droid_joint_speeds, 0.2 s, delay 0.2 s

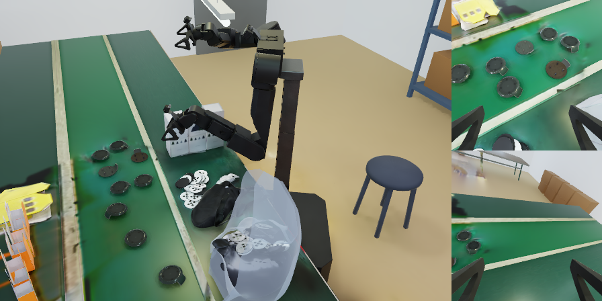R joints -63 46 59 -129 -19 -48 81, 581 -202 530, 96 0 -29, 9 -95 30, 99. L joints 5 -6 2 114 4 1 -68, 553 243 243, 78 4 -63, 3 -100 -2, 99. Torso joints 20. Base. Camera 89 1743 1205, 10 -82 -56, -99 -13 0

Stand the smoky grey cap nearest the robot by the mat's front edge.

[0.00, 0.00, 0.00, 0.00, 0.00, 0.00, 0.00, 0.01, 0.00, 0.00, 0.00, 0.00, 0.00, 0.00, 0.00, 0.01, 0.000, 0.046, 0.001, -0.08]
